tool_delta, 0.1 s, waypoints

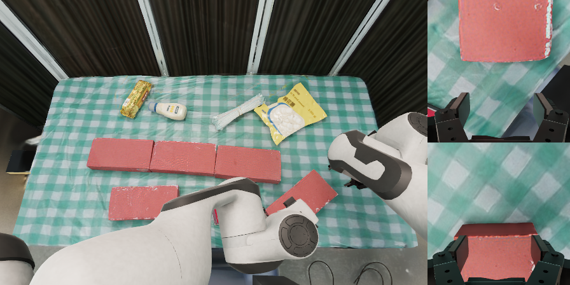R 394 767 198, -7 100 -6, 59 -1 -81, 59. L 157 767 30, 7 100 7, 59 1 -81, 59. Camera 881, -2 92 38, 100 2 0

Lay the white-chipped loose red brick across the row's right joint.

R507496510500500499501 L504507510498500498501
